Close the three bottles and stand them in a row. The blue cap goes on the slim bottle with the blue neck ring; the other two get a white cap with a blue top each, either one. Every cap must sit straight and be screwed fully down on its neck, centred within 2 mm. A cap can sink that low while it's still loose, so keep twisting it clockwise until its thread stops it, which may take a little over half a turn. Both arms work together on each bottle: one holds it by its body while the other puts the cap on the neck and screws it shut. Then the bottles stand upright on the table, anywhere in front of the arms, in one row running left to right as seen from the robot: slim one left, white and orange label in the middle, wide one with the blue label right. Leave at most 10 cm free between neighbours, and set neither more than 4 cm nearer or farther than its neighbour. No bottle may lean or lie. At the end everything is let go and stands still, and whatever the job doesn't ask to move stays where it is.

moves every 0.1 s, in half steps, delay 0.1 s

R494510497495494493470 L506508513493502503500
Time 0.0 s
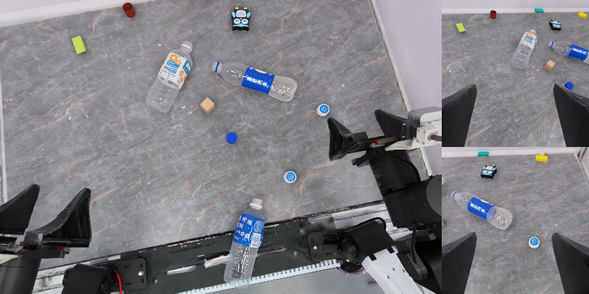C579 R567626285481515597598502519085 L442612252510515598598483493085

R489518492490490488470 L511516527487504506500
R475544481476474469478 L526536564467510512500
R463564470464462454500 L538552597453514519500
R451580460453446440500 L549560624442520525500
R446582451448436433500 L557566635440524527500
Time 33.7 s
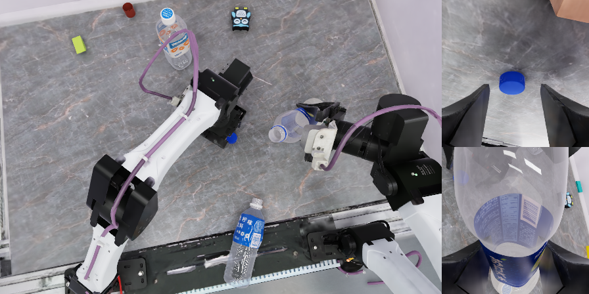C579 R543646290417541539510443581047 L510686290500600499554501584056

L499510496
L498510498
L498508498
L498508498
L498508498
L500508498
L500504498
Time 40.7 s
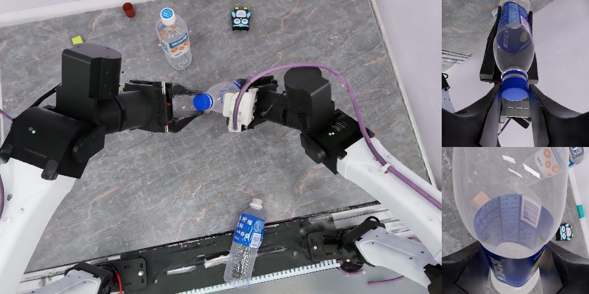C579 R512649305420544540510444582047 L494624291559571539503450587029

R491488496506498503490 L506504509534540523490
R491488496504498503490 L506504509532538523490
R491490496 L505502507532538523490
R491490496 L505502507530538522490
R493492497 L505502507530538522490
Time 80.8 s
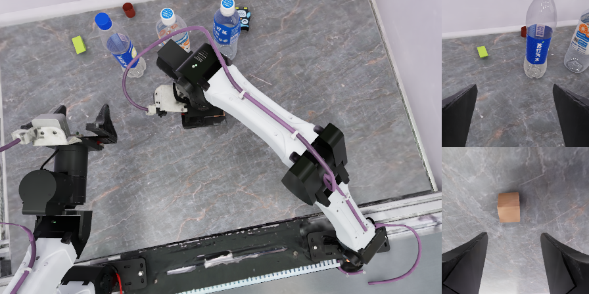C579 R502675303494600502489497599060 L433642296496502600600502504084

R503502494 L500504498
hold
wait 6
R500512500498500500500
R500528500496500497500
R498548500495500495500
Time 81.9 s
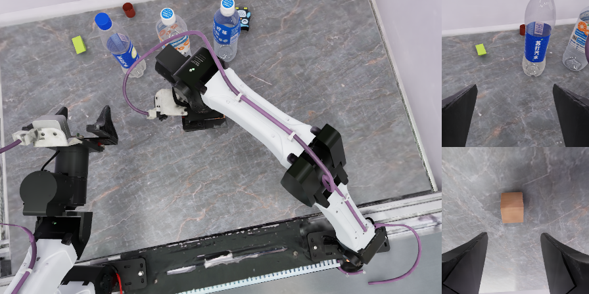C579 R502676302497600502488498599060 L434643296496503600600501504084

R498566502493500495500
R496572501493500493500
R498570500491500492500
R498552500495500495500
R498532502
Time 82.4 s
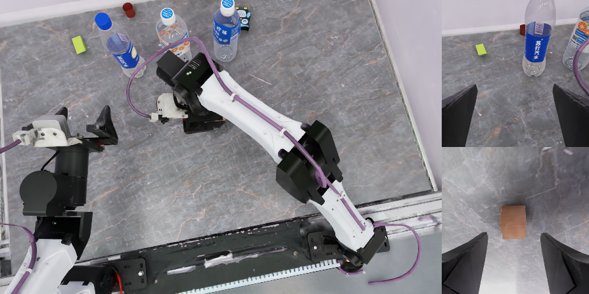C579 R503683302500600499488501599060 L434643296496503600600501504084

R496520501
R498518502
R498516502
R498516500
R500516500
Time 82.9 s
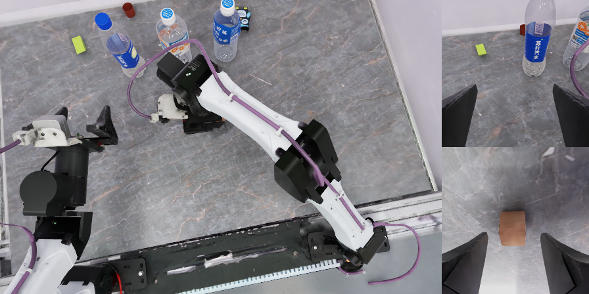C579 R502685302500600499488501599060 L434643296496503600600501504084

R500516500
R500512498
R500508498
hold
hold
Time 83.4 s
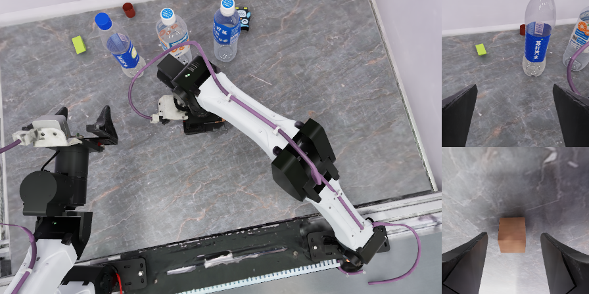C579 R502687302500600499488501599060 L434643296496503600600501504084

hold
R500498500498500500460
R500498500498500500460
R500498500500500500460
R498498502500500500473
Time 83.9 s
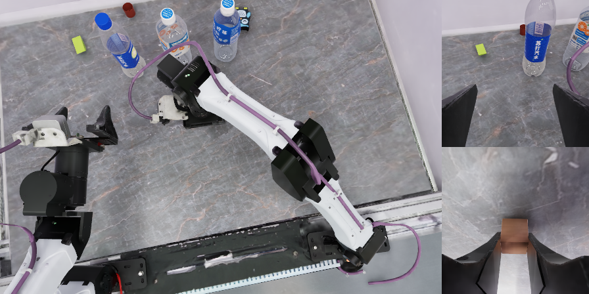C579 R502687302500600498488502599027 L434643296496503600600501504084

R498498502500500500474
R498498502500500502474
R495488503500494502490
R493480507502488502490
R485474515502470502490
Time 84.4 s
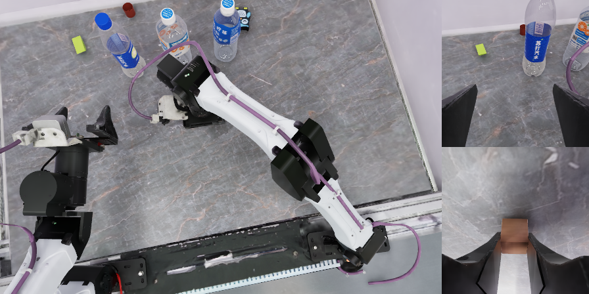C579 R502687302501600498487502599026 L434643296496503600600501504084

R480470520504454503490
R477474522504440501490
R480484520502434500490
R478494518502430498490
R478502520504430499490
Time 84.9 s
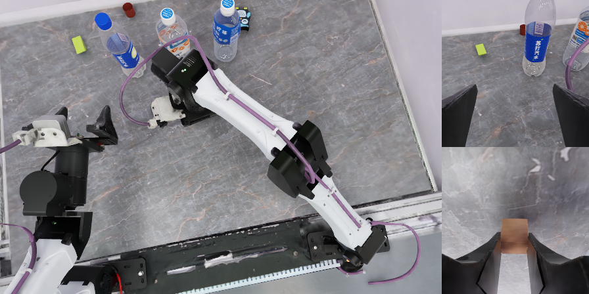C579 R498684307498600501462498592026 L434643296496503600600501504084

R478508518504438499490
R479512516504444501490
R481512513504460501490
R486512511504474503490
R491508506502486500490
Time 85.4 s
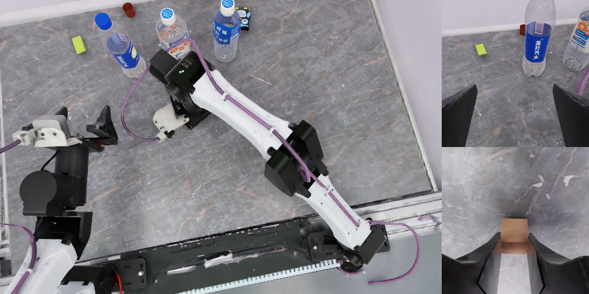C579 R495686309498600501435498576026 L434643296496503600600501504084

R494506501502492500490
R496506497
R496502499
hold
hold
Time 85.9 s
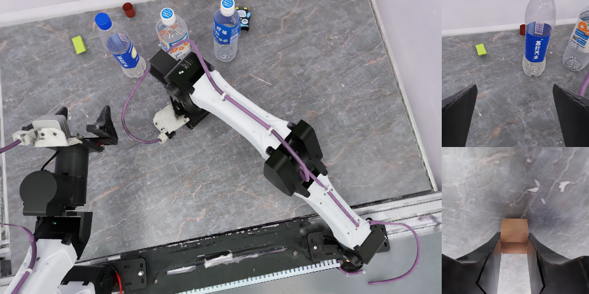C579 R494687310498600501432497573026 L434643296496503600600501504084

hold
hold
hold
hold
hold
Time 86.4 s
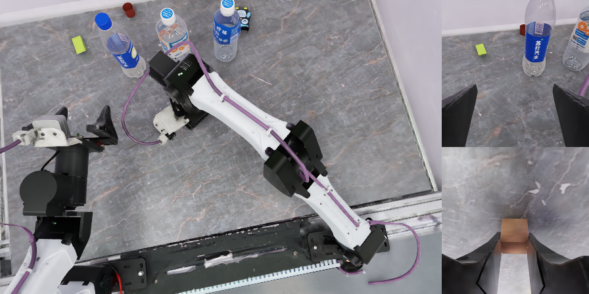C579 R494687310498600502431497572026 L434643296496503600600501504084

R500498498498500502540
R500498498498500502540
R500498498498500502540
R498494502500500502513
R499492504502500502509
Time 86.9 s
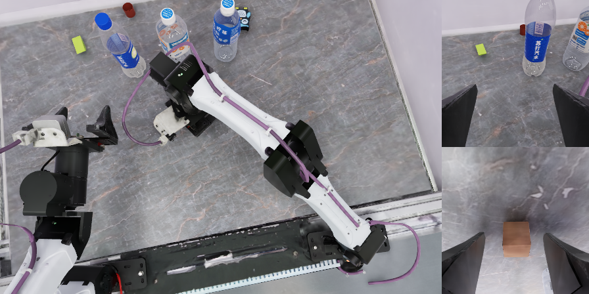C579 R494688310498600501431498572068 L434643296496503600600501504084

R499492504502500502505
R499492506
R499492504
R501492504
R499482504
R499470504506502503500
R505440497509500508500
R509410494512500511500
R521388484516502513500
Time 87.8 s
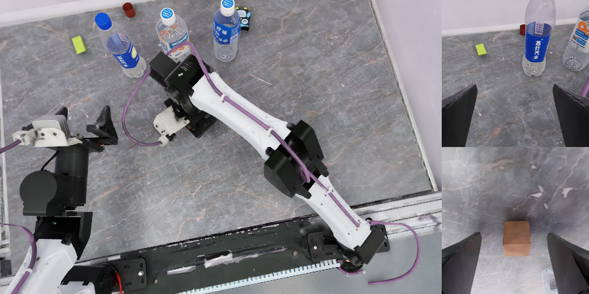C579 R494686309498600501431498572074 L434643296496503600600501504084

R524378480517502518500
R540398463514502513500
R548418454509502508500
R555444448507502503500
R556456442
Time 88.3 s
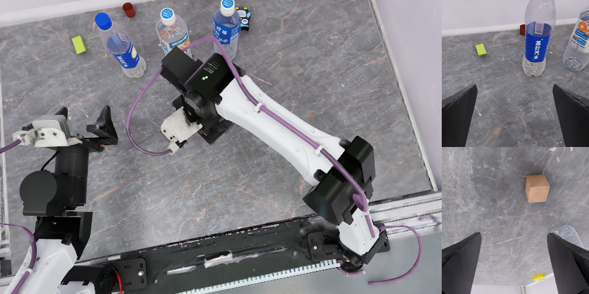C579 R502666302491599507431488571074 L434643296496503600600501504084

R561468437
R560470434506502503500
R557476438506502503500
R552482443506504503500
R537488458506504503500
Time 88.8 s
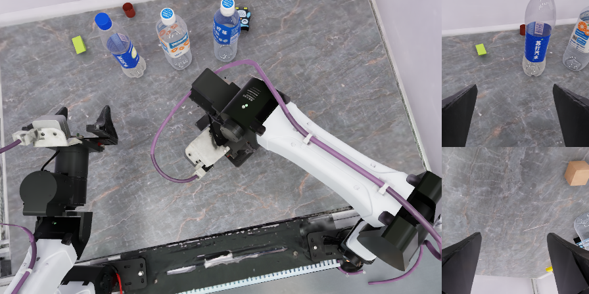C579 R516660288490599508430488571074 L434643296496503600600501504084

R524496472504504503500
R509502487
R501506496
R498506498
R498506498
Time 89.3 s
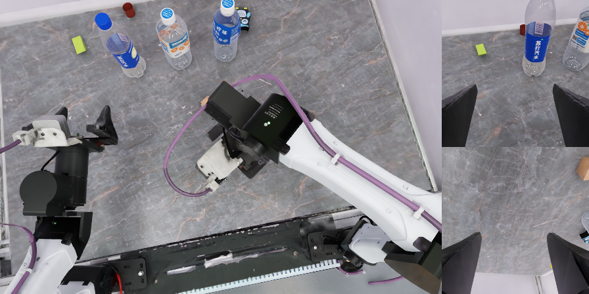C579 R520658284488599509430486570074 L434643296496503600600501504084

R498506498
R498504498
hold
hold
hold
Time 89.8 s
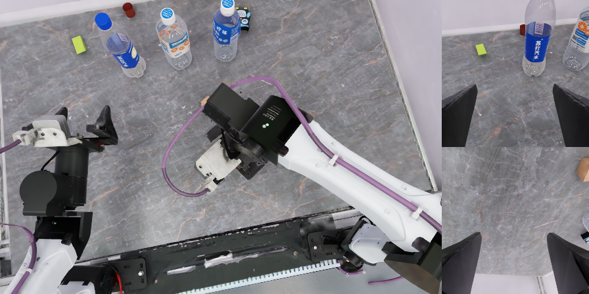C579 R520658283488599509431485571074 L434643296496503600600501504084

hold
hold
hold
hold
hold
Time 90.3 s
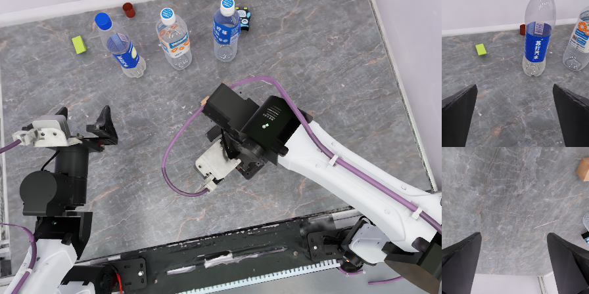C579 R520658283488599509432485572074 L434643296496503600600501504084

hold
hold
hold
hold
hold
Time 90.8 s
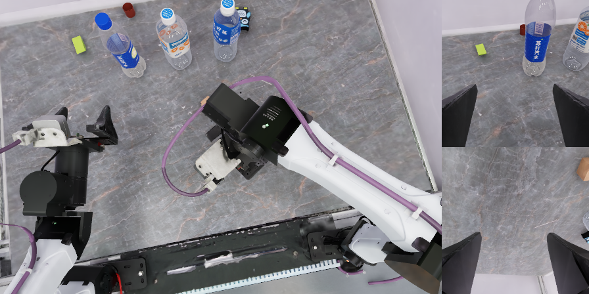C579 R520658284488599509432485572074 L434643296496503600600501504084

hold
hold
hold
hold
hold
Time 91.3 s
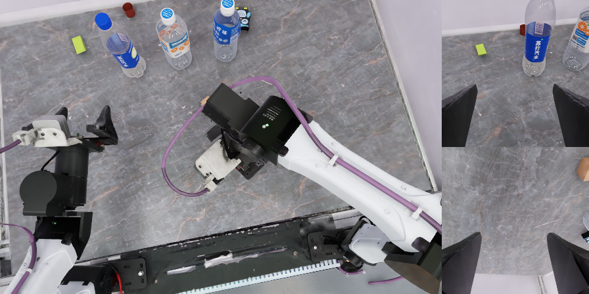C579 R520658284488599509432485572074 L434643296496503600600501504084

done
